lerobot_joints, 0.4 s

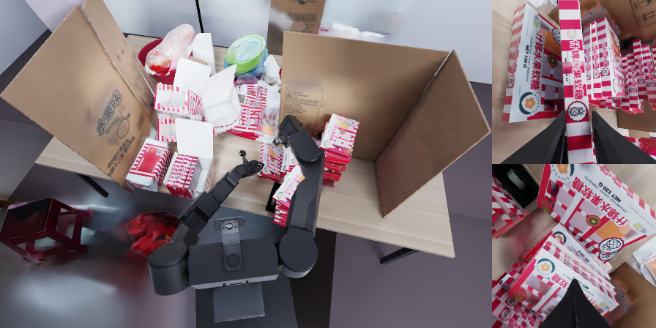R joints -87 22 109 -33 40 68 -61, 596 -312 236, -6 11 -99, 89 47 -1, 0. L joints 42 4 -51 58 87 14 -29, 545 -170 153, 41 -80 -45, -17 -55 82, 26. Camera -158 -43 1390, 50 -3 -86, -11 -99 -2
{"right_j1.pos": -86.9, "right_j2.pos": 22.2, "right_j3.pos": 108.8, "right_j4.pos": -33.2, "right_j5.pos": 39.8, "right_j6.pos": 68.2, "right_j7.pos": -60.7, "right_grip.pos": 0, "left_j1.pos": 41.6, "left_j2.pos": 3.9, "left_j3.pos": -50.7, "left_j4.pos": 57.7, "left_j5.pos": 87.0, "left_j6.pos": 14.1, "left_j7.pos": -29.3, "left_grip.pos": 26}

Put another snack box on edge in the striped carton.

{"right_j1.pos": -86.8, "right_j2.pos": 22.0, "right_j3.pos": 108.7, "right_j4.pos": -33.2, "right_j5.pos": 39.7, "right_j6.pos": 68.4, "right_j7.pos": -60.4, "right_grip.pos": 0, "left_j1.pos": 42.2, "left_j2.pos": 2.4, "left_j3.pos": -50.4, "left_j4.pos": 60.4, "left_j5.pos": 87.6, "left_j6.pos": 15.4, "left_j7.pos": -30.1, "left_grip.pos": 18}
